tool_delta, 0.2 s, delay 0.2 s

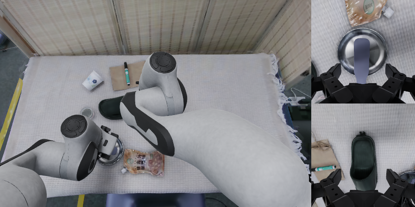R -44 734 303, -19 98 10, -3 9 -100, 85. L -225 828 119, -2 100 -2, -34 -3 -94, 85. Camera 910, 0 93 36, 100 0 0

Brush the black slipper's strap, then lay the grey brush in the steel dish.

R500500500500500500501 L499502432504500501500
